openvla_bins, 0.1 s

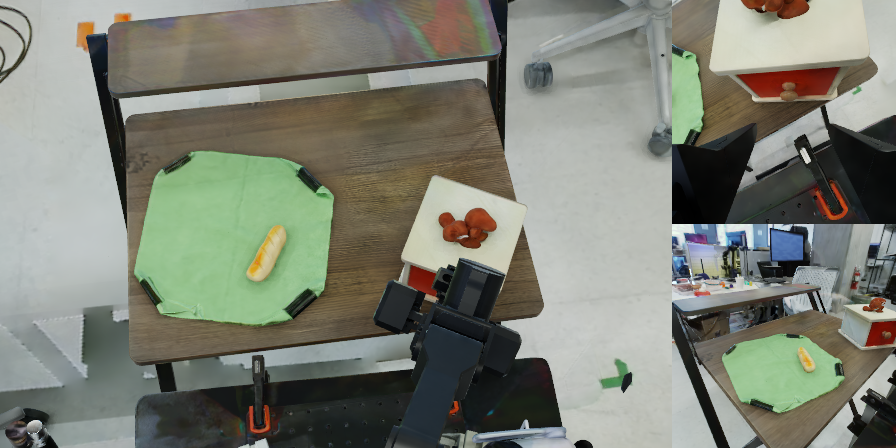R 147 130 1177, 6 -9 99, 92 39 -2, 67. Camera 1204, 0 -47 -88

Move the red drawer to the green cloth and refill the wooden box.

128 127 133 128 128 127 197
